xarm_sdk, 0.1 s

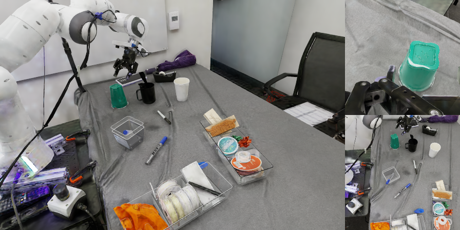R 445 351 150, -62 -37 -69, -51 86 0, 84. Camera 254 -734 610, 34 75 -57, 89 -45 -6
arm.set_servo_cartesian([445.3, 350.7, 149.7, -179.9, -46.1, -149.2])
arm.set_gripper_position(850)

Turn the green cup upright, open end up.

arm.set_servo_cartesian([442.8, 349.7, 147.3, -179.9, -46.2, -150.2])
